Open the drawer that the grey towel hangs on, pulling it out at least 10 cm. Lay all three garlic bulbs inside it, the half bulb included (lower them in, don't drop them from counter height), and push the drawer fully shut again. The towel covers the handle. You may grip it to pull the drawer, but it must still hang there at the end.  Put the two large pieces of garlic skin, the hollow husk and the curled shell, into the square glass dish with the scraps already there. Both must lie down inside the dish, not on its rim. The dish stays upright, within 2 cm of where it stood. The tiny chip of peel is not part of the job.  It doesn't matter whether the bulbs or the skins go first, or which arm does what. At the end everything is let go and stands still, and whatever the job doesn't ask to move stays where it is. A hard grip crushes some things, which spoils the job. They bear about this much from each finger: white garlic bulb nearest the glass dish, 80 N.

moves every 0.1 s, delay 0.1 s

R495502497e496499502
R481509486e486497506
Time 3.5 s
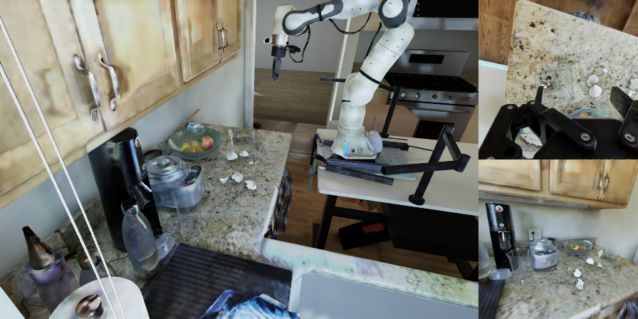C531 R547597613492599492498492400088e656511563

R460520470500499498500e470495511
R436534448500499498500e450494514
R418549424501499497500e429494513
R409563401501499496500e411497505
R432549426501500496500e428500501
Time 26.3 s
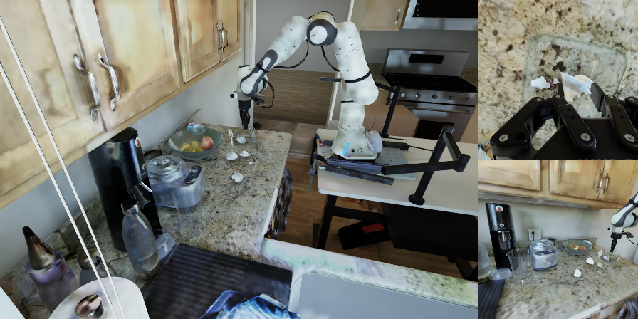C531 R508667616502600501527501404041e587529569

R500542498498497502490
R499540497499498502490
R498533499499498503490
R498526501499498503490
R498521502498498504490
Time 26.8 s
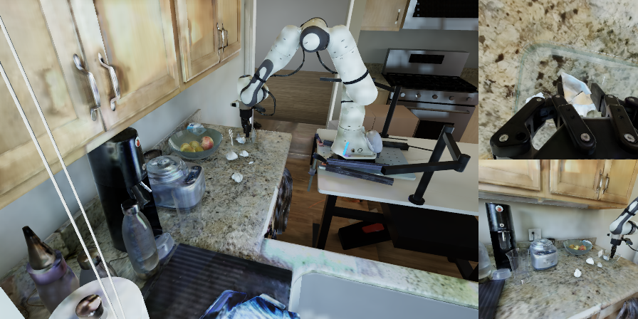C531 R511682616503600502528501404041e581535570

R498518502498499504490
R498512502498499503490
R497507501498499503490
R495503500498498503490
R494501499498498504490
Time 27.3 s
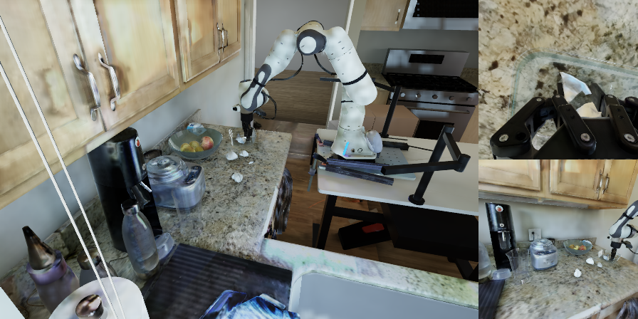C531 R512686617503600501528500404041e578538572

R494501499498498504490
R495501499498499503490
R497501500
hold
hold
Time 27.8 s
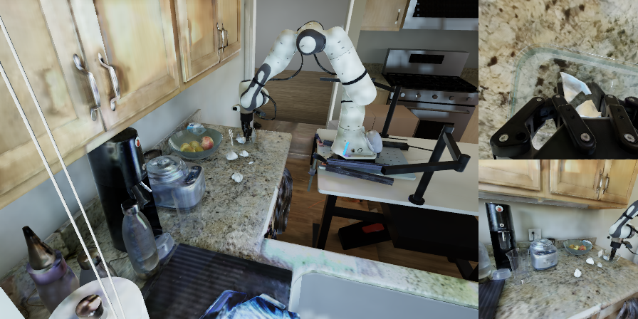C531 R511686617501600500529499404041e578538573

hold
hold
hold
hold
R501500500501500500514
R501500500501500500510
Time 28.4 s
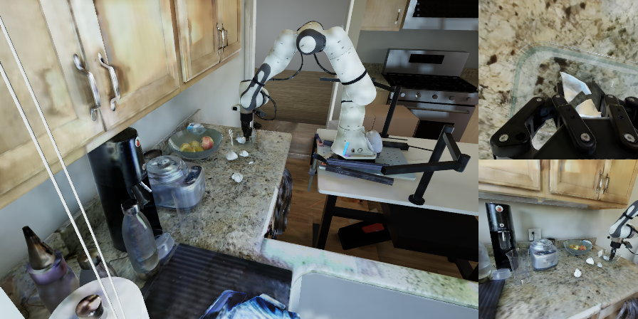C531 R510686617500600499529499404041e578538573

R501500500501500500510
hold
hold
hold
hold
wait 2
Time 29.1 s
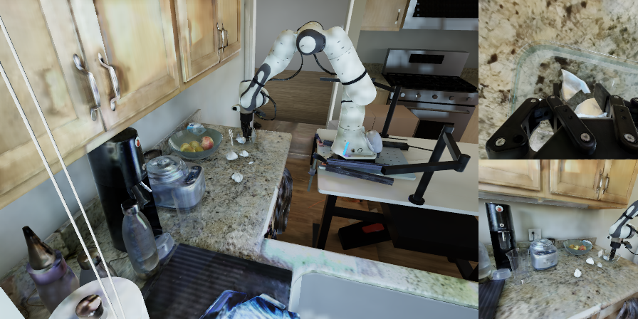C531 R510686616500600500529500404052e578538573

R502499500
R502499501
R502486501
R501472501
R501453499
